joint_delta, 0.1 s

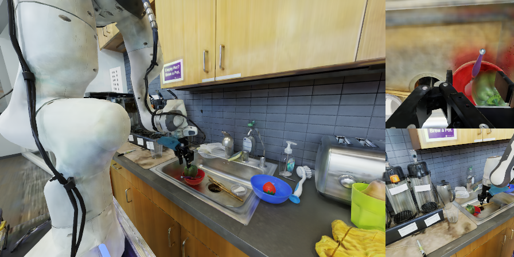R joints 30 6 -16 -155 -1 170 19, 430 106 40, 15 0 -99, 7 100 1, 57. Camera -32 -372 367, 73 66 -19, 66 -75 -2

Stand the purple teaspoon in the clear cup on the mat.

R510585530552529523521499
